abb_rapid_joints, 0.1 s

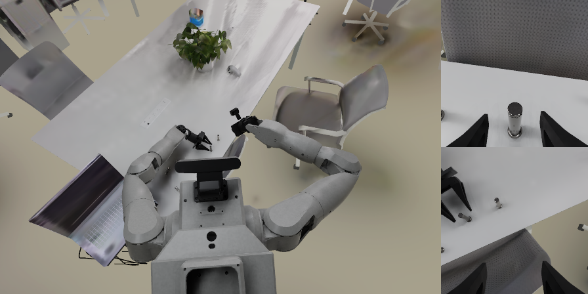R joints -62 -57 75 112 -100 -48 -34, 597 -146 263, 48 28 -83, 52 -86 0, 47. L joints 54 23 -81 -42 41 -26 79, 610 20 48, -37 -83 -43, -91 41 0, 45. Camera -122 -24 1362, 48 -2 -88, -7 -100 -2
T_ROB_R: MoveAbsJ [-61.9,-57.4,75.3,112.0,-100.2,-48.0,-33.9], vmax, fine, tool0;
T_ROB_R: g_MoveTo 46.9;
T_ROB_L: MoveAbsJ [53.8,22.5,-80.5,-42.3,41.1,-25.9,78.5], vmax, fine, tool0;
T_ROB_L: g_MoveTo 45.2;

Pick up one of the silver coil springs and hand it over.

T_ROB_R: g_MoveTo 47.0;
T_ROB_L: MoveAbsJ [53.6,22.4,-80.4,-42.1,41.4,-25.7,78.9], vmax, fine, tool0;
T_ROB_L: g_MoveTo 46.1;
